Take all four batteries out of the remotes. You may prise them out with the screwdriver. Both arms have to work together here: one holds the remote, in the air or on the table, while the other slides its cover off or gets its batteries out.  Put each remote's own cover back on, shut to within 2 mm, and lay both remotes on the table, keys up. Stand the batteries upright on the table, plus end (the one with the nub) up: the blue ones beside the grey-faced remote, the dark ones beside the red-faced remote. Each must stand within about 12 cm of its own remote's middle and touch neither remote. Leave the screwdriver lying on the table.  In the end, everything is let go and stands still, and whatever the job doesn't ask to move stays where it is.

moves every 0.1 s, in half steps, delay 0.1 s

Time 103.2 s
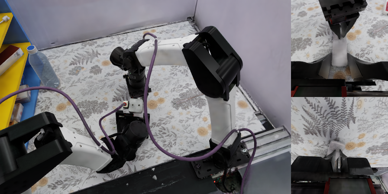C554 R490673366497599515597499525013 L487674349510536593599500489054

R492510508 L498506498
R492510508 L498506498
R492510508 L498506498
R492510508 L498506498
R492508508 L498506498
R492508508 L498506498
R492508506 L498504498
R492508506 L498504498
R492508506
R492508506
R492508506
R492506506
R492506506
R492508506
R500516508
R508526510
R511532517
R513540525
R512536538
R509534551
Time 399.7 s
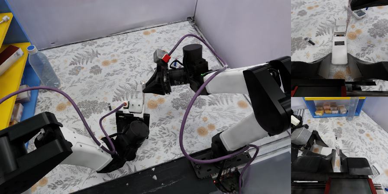C554 R493648366402521500499499600012 L487674349510537592599500489054

R503504503
R503504503
R502504502
R502504502
R502504500
R502504500
R502504500
R502504500
R502504500
R502504500
R502504500
R502510502
R500516502
R500514502
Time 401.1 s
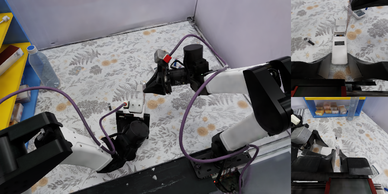C554 R494648366402521500499498600012 L487674349510537592599500489054

R499518504
R497522505
R497520505
R497514505
R497510503
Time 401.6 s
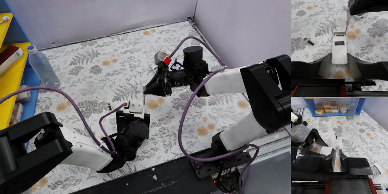C554 R494650366402521499499499600012 L487674349511537592599500489054

R497510503
R497510503
R498508502
R498508502
R500508502
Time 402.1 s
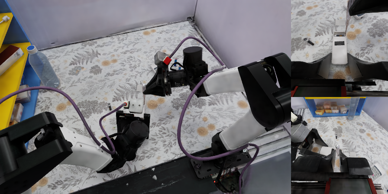C554 R494651366402520499499499600012 L487674349510537592599500489054

R500506502
R500506502
R500506500
R500506500
R500506500
R500506500
R500506502
R502506502
R512508503499504504490
R520508501500504510490
R525510498501502515490
